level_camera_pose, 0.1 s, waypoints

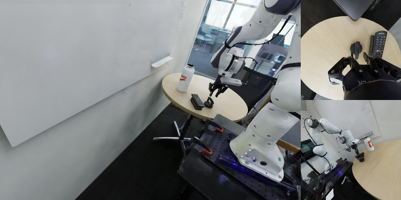R 571 482 916, 0 100 0, -100 0 -6, 44. Camera 581, 11 55 83, 98 -19 0
R643620479500600500400500494044

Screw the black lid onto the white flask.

R643624479500600501400500495043
